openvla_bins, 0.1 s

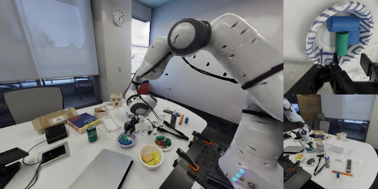R -102 284 744, -51 77 38, -78 -21 -60, 43. Camera 611, 4 -94 -34

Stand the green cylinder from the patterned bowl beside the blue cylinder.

128 128 128 128 128 128 124
